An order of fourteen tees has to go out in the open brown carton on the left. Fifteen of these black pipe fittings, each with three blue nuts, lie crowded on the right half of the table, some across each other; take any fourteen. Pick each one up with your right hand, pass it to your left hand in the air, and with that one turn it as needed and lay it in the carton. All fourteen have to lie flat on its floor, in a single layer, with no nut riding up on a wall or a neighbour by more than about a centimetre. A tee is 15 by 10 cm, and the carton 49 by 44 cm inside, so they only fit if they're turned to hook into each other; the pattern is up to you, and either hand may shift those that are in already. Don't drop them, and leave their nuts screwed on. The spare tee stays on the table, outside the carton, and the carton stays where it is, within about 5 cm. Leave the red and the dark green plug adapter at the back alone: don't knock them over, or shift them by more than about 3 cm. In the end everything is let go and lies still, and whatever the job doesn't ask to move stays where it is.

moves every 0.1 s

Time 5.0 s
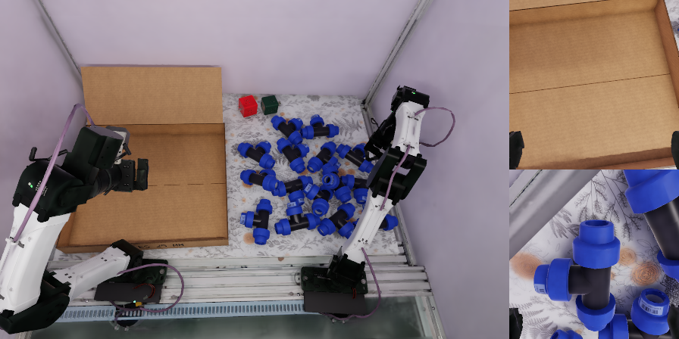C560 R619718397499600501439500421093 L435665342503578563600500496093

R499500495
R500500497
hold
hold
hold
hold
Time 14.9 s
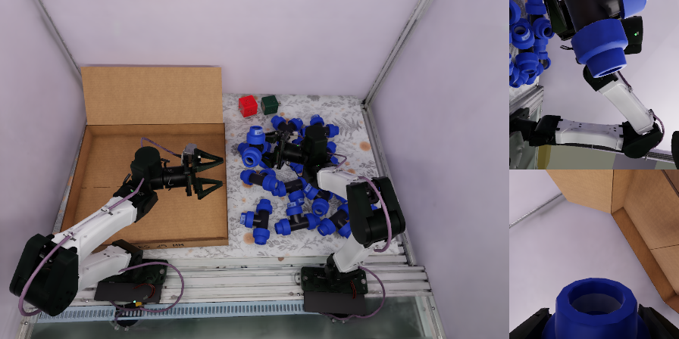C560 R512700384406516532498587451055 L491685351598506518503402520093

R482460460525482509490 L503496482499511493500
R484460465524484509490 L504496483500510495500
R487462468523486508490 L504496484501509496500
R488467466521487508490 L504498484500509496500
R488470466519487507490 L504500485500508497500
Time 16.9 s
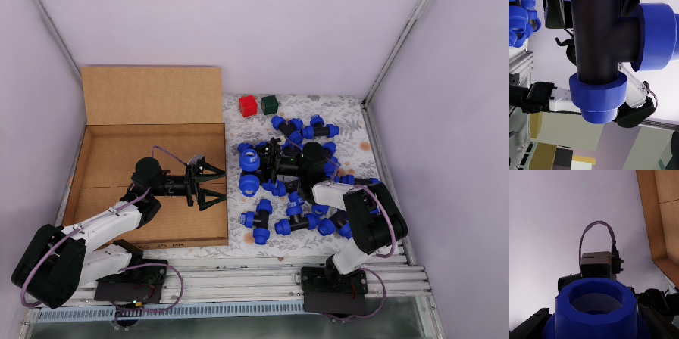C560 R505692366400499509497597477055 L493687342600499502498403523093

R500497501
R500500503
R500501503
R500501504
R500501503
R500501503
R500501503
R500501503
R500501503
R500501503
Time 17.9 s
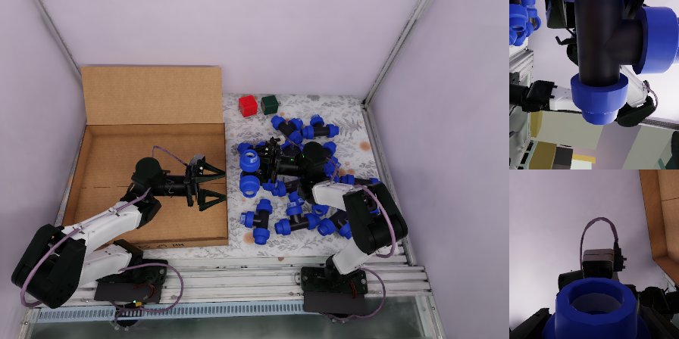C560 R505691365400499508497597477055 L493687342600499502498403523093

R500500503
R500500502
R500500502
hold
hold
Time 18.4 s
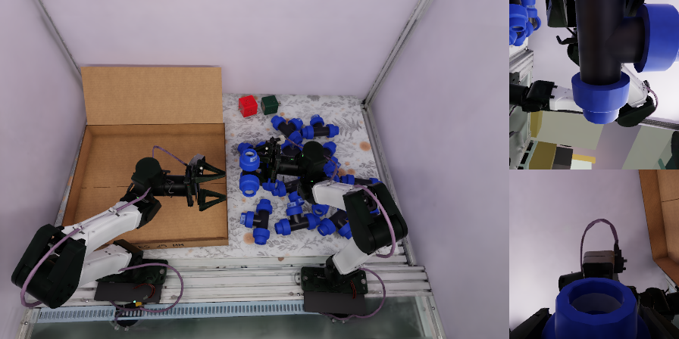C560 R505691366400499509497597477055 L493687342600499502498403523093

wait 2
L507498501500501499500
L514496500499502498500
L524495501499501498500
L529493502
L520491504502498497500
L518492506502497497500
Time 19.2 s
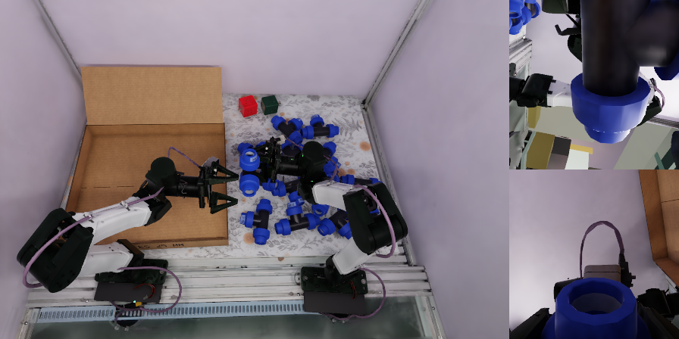C560 R505691366400499509497597477055 L502687340600499496500404527093

L516493507502496497500
L518493506502497497500
L514493504503497498500
L511493505503497498500
L509493505503497498500
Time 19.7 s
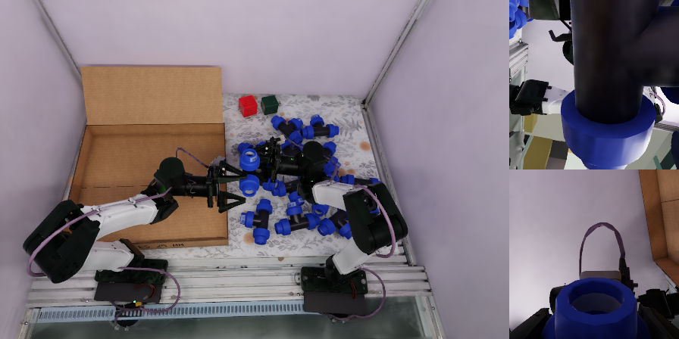C560 R505691366400499509497597477055 L507686340600498498499404527093

L510495505503498498500
L510497504502498498500
L510496504503498498500
L510494503503498498500
L508493503504498497500
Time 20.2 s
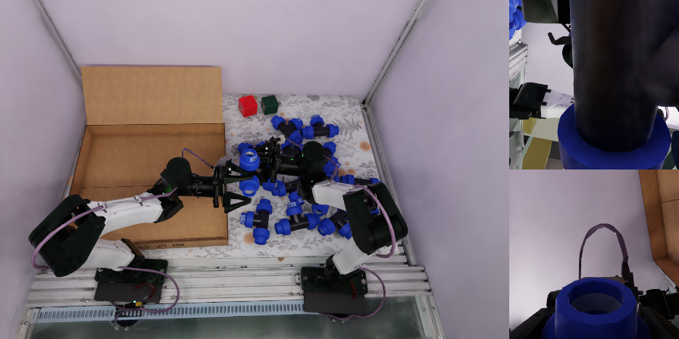C560 R505691366400499509497597477055 L511687341600499498499404528093

L505493504504498498500
L502495504503498498500
L501495504503498498500
L500496503503498498500
L500496502503499498500
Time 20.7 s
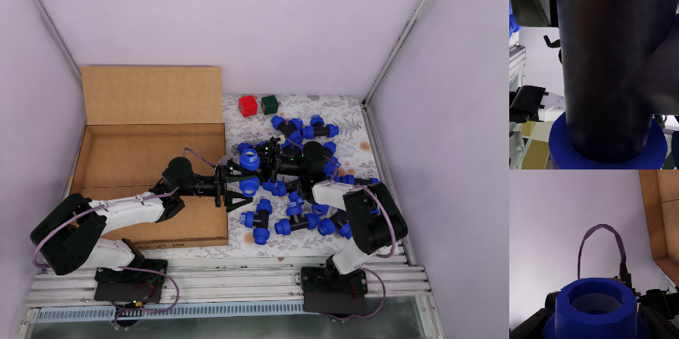C560 R505691366400499509497597477055 L512686341600498499498404527093

L500496502503499498500
L500497501
hold
hold
hold
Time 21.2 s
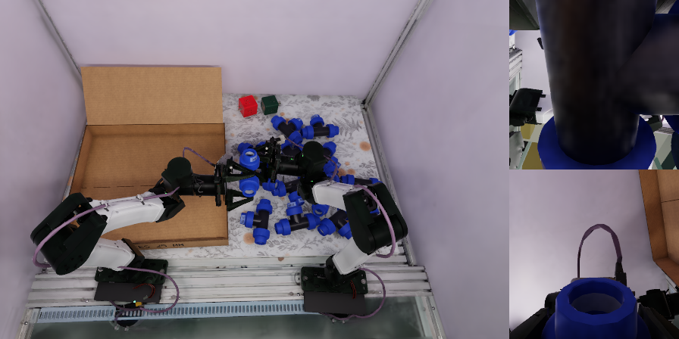C560 R505691366400499509497597477055 L512685342600496500497403525093

hold
hold
hold
L500501500500500501460
L500501500500500501460
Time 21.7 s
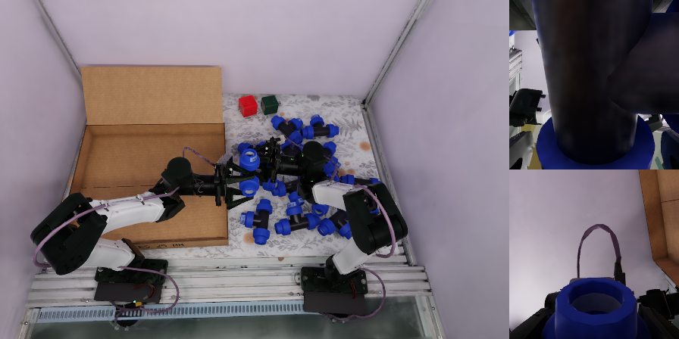C560 R505691366400499509497597477055 L512685342600496500496403524068

L500501500499500501460
L500501500499500501485
L500501500499500500486
L500501500499500500486
L500501500499500500486
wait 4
R500500500500500500540
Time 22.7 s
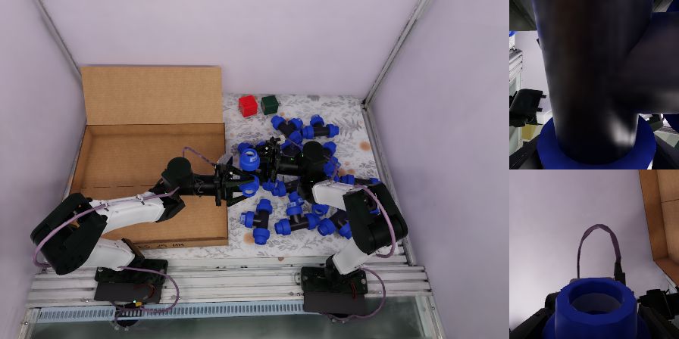C560 R505691366400499509497597477058 L512685342600496500497403524055

R500500500500500500540
R500501500500500500531
R500502499
R500502499
R500502499
R500502499
R515502498 L485498502
R530502498500501500500 L471498504
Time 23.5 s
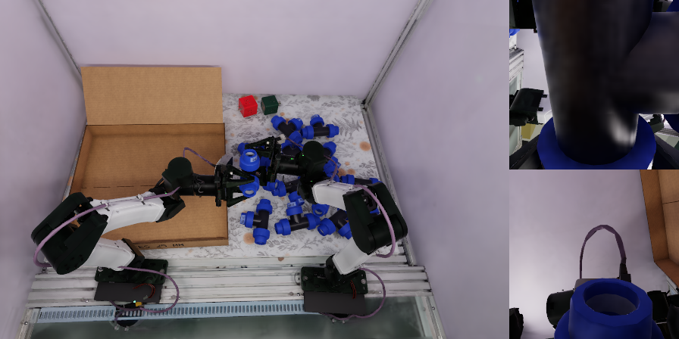C560 R506691367400498510496597478092 L511686342600497500497403526055

R536500509502505497500 L469497517500496502490
R537498519504509495500 L472493529501492504490
R528494523507510494500 L483491532502492505490
R523494527508510492500 L488492537502491507490
R523497530508512490500 L489491541503490507490
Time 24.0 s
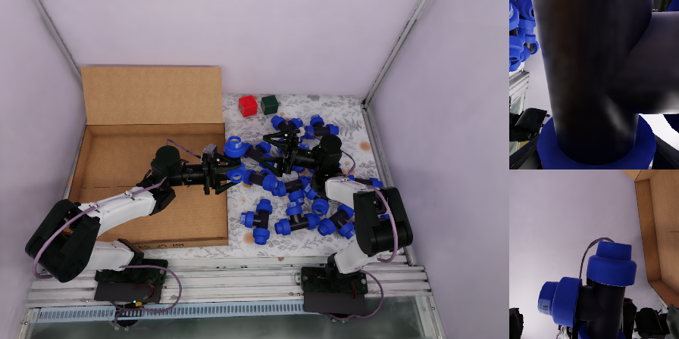C560 R518690376402502521498599485092 L502686354599503513499404529055

R523499530507513489500 L489494542502489508490
R526501529506514487500 L487500545501488510490
R527503528506514486500 L485503546500487511490
R526504526506513486500 L484503546500487511490
R528506523506513484500 L481504546500486512490
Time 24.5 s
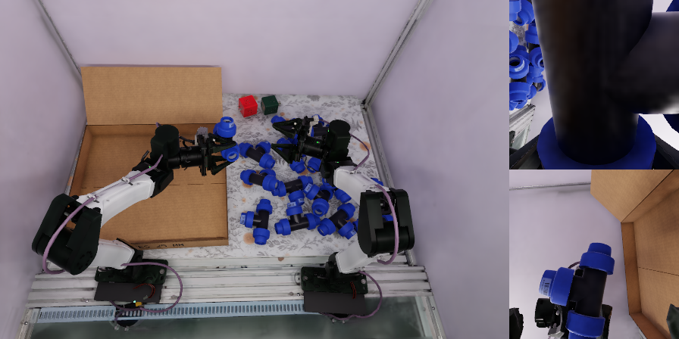C560 R526689387407510535508599493092 L498685369596512527504405531055

R530507520505513483500 L479505545500487512490
R530507518504512483500 L477505542500487513490
R531507515504511482500 L474506541500487513490
R532508512504509481500 L472506540500488514490
R531508509504508481500 L471506537499489514490
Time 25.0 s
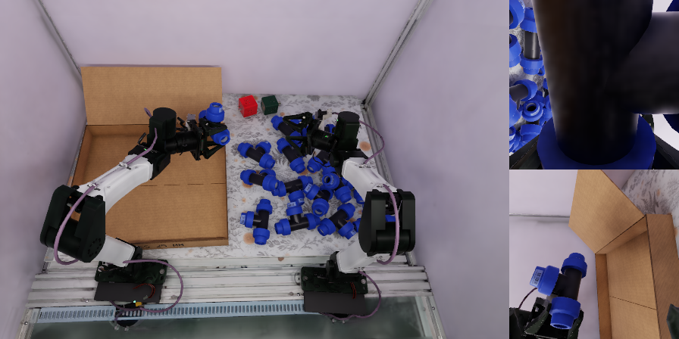C560 R538691396417525550527596497092 L490688386586528543512407536055

R532510505503507480500 L468508537499489515490
R533512503502506479500 L466509534498489516490
R532512501501505479500 L466510531498490515490
R533512498501504478500 L463510529497490516490
R533514495499503478500 L461511527496491516490
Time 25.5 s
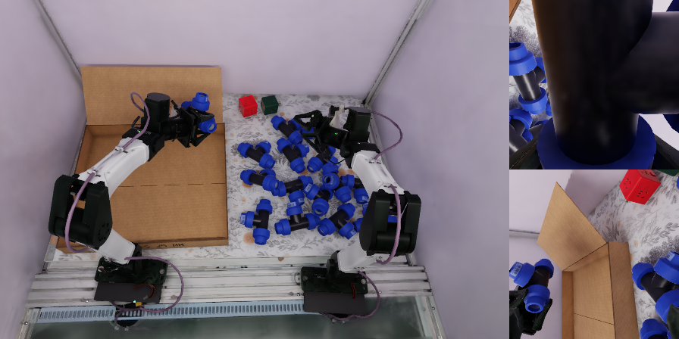C560 R549694400429540558548588498092 L478693399573544553521412543055

R531516492498502479500 L461510524496492516490
R532517489497501478500 L459511521495493517490
R532518487496499478500 L457513518494493517490
R531517485495498479500 L458513516494494517490
R531518483494497479500 L456514513493494517490
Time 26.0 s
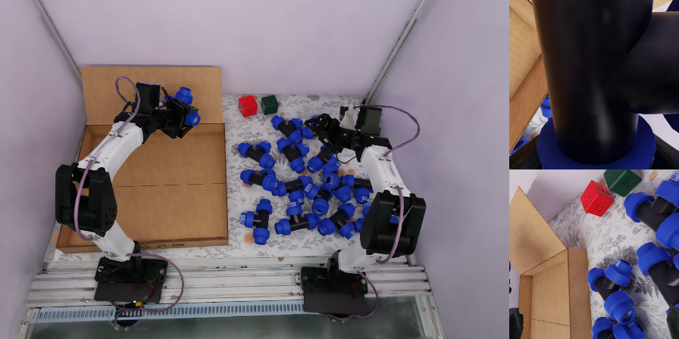C560 R561697399441555559567574498092 L463698408556560556531421553055

R531521479493496479500 L454514510492495517490
R528523478492495480500 L456513507492496516490
R528523475490493480500 L453513504491496516490
R528522474489492480500 L452514501490497517490
R526521473489491481500 L454514499489498516490
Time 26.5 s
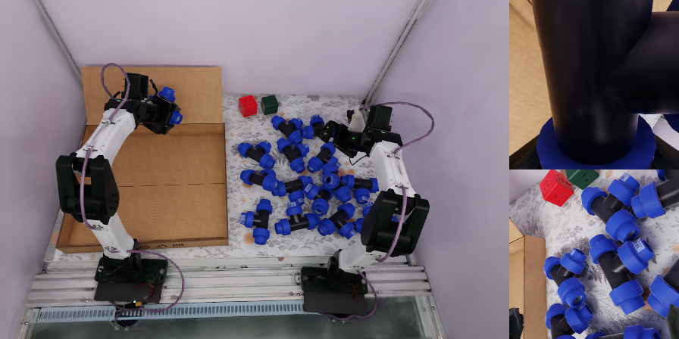C560 R572701395453570554582557498092 L447704412540575553540434564055

R526521469488490482500 L453514495488498516490
R525521466487489483500 L452515492487499516490
R523519466487489484500 L453515489487499515490
R522518464487488485500 L452515486485500514490
R521518461486486486500 L452515483484501514490
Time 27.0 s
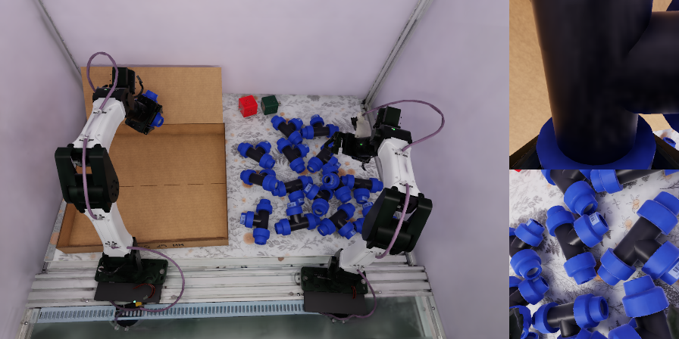C560 R581706388462581545591541502092 L432709412525586545546449572055

R520517461486486487500 L454514482484501513490
R519516460485485488500 L454514478483502513490
R517516459484484489500 L455514474482502512490
R515514459484484490500 L456514473482503511490
R515514458484484492500 L456514471480503510490
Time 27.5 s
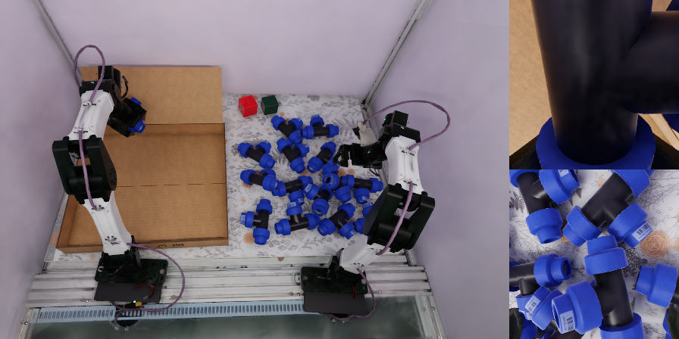C560 R590710379471591529596526514092 L415715408511595528552470580055

R513513457483483493500 L458514469480504510490
R512512459484484494500 L461513468480504509490
R507509465486487496500 L472509471483504506490
R504509468487488498500 L477507473485503504490
R502509470488490499500 L481506476487503503490
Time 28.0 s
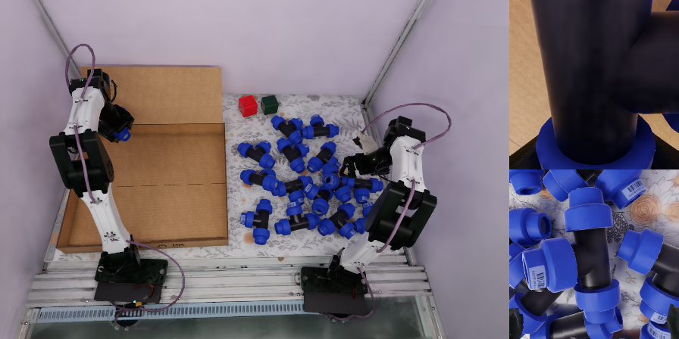C560 R594713371475595517595521525092 L403720403503599513555487582055

R501510472488491500500 L483507476488503503490
R500509473489492501500 L484507477489502502490
R499509474489493501500 L486505479490502502490
R498509474489494502500 L488505480490502501490
R497509474489495502500 L489505481490502501490
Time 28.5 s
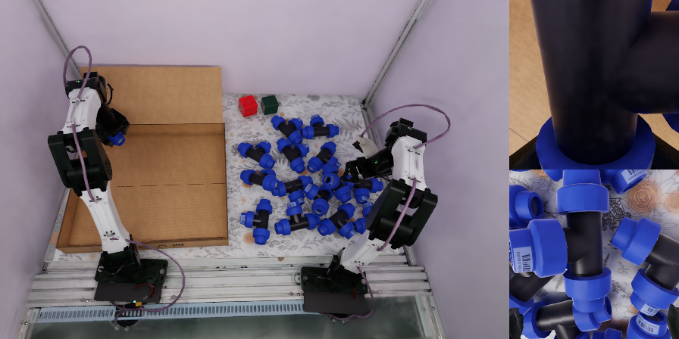C560 R597715369477597511593518532093 L399723400500600506558495582055

R496510474489495502500 L490505481490501500490
R496510474488496502500 L490503482491501500490
R495510474488496503500 L491500483492501500490
R494509475488497503500 L493498484493501500490
R494508476489498504500 L495497485494500500490
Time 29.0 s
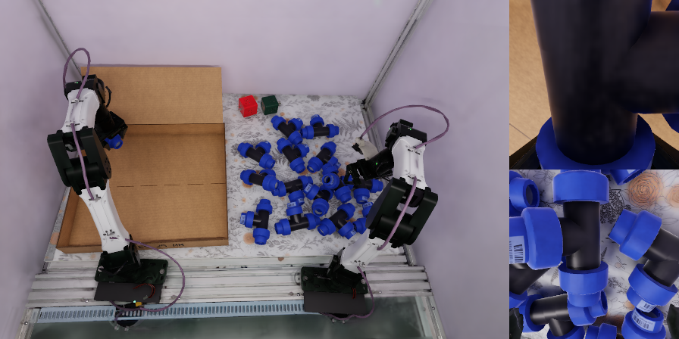C560 R598716367478597508592517536093 L396726399499600502558499581055

R493507477490499504500 L496497486494500500490
R493506477490499504500 L497497486494500499490
R493506478490499504500 L497497486494500499490
R493505480491500503500 L497497486494500499490
R494503485493500503500 L497497488495500499490
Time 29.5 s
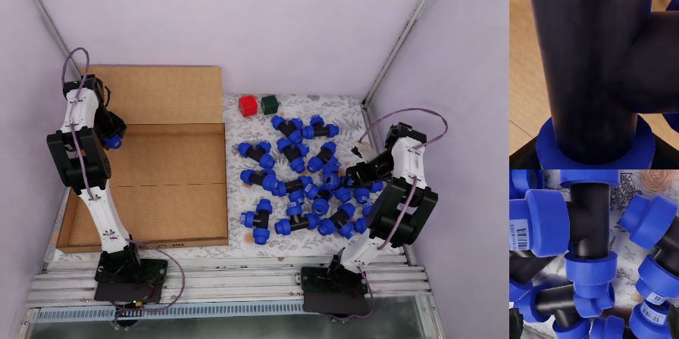C560 R597717364477597504591521535093 L396725398499600502559499581055

R496502490496500502500 L498498490495500500490
R498500495 L500500493497500500490
L502500496
L502501499
R500499502
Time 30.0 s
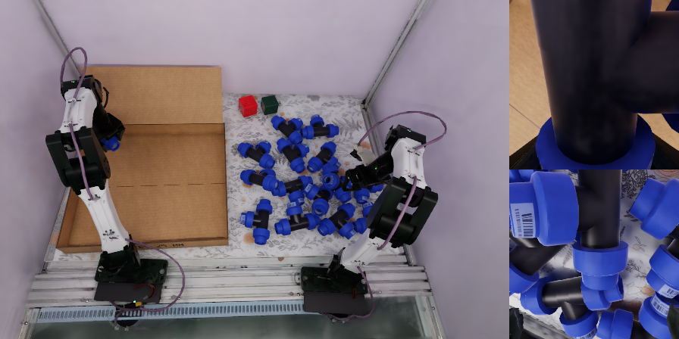C560 R596718361475597499591524534093 L395725396499600498558502581055

R500499502
R500499502
R500499502
R500499502
R500499502
R500499502
R500499502
R500499502
hold
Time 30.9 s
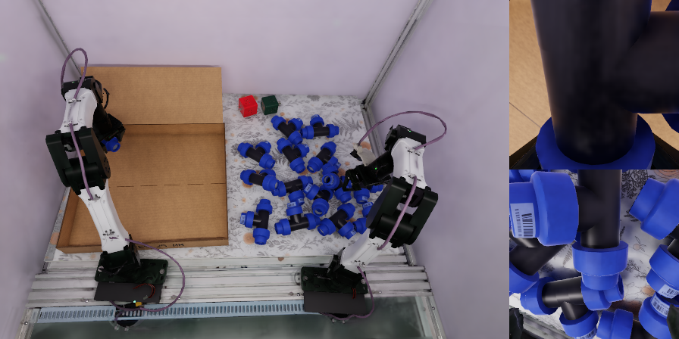C560 R596718361475597499591524534093 L395725395499600497558503581055

hold
R499505502502499499476 L499505501
R497511503502498499476 L499512502501501500490
R496518502502498499483 L499518503
R494520503 L499521505
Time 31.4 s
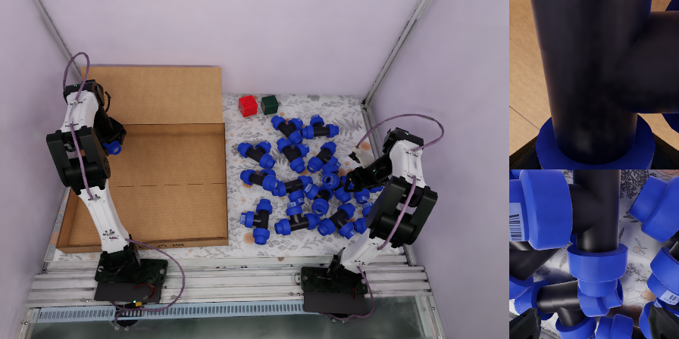C560 R596722361475597499591524535069 L396729394500600495558504581055

R493521504503498499500 L498521507
R493521506503499499500 L498522507503501501490
R493521506 L498523507
R493521507 L498524507
R494515506 L498517507
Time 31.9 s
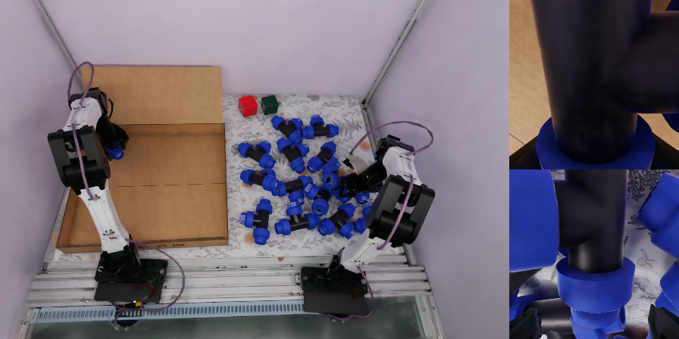C560 R594730361476597500590523537069 L396736394499600496558503581055

R494515506 L497517507
R494514506 L498517506
R493516504 L498519505
R493513503 L499517504
R494512503 L499516504
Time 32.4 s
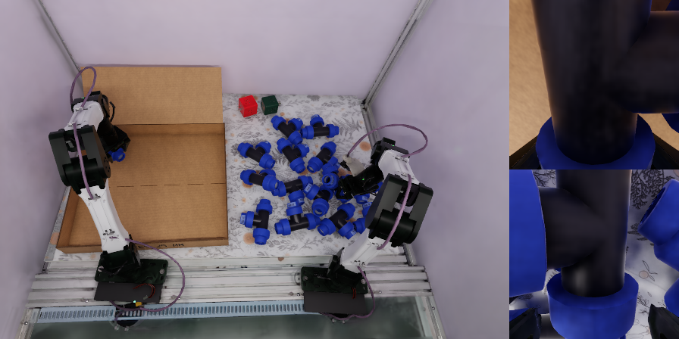C560 R593734362477597502590521537069 L395740395499600498558503581055

R494512502 L499514504
R493513502 L499515503
R493515501 L499516503
R493514501 L499516503
R494511501 L499513503
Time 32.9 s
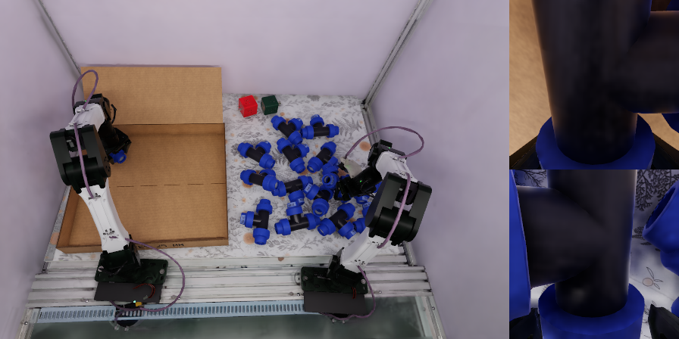C560 R592737362477597502591521537069 L395743395499600498558502581055

R494508501 L499510503
R495505501 L499508502
R494505500 L499507502
R494505500 L499507501
R494505499 L500505500
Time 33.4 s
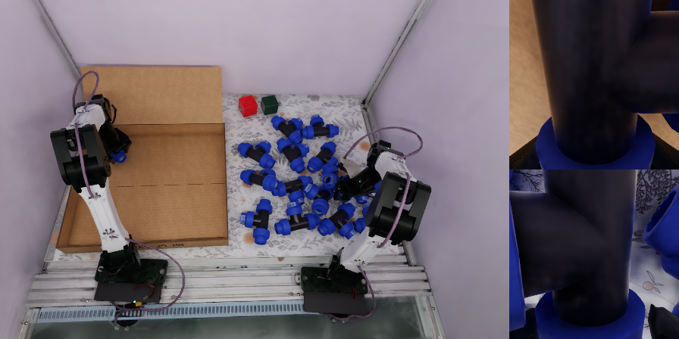C560 R592738362477597502591521537069 L395744396498600499559502581055

R495504499 L500505499
R497503499 L500504499
L500504499
L501504499
L501504499
